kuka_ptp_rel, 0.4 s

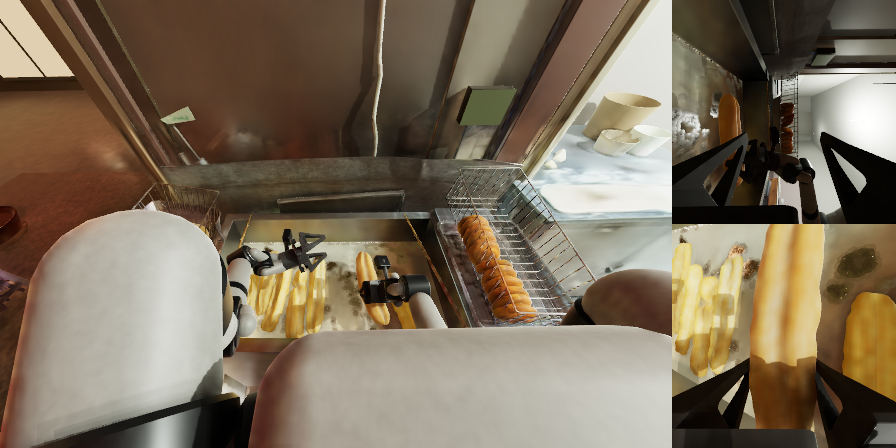R joints 25 0 -9 -104 -6 56 -16, 433 -47 104, 39 37 -85, 19 -93 -32, 68. L joints -10 14 5 -55 40 62 -70, 521 110 247, 41 -91 0, -1 0 100, 88. Torso joints 720. Base. Camera 63 63 841, 68 0 -73, -1 -100 -2

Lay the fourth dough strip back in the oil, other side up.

R: PTP_REL {A1 0.14, A2 -0.96, A3 4.56, A4 -5.04, A5 8.30, A6 7.27, A7 -7.97}
R: GRIP(65.3)
L: GRIP(90.0)
